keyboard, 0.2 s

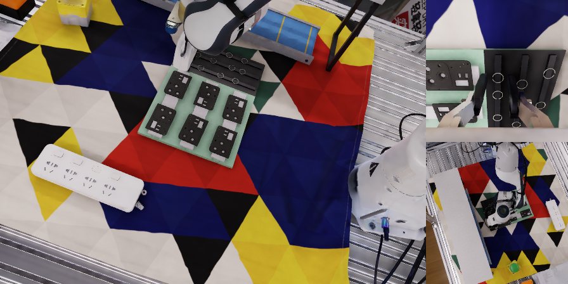R 73 715 606, 0 100 0, 30 0 95, 28. Camera 743, 16 87 46, 98 -18 0

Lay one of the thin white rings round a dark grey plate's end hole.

> f4 x1
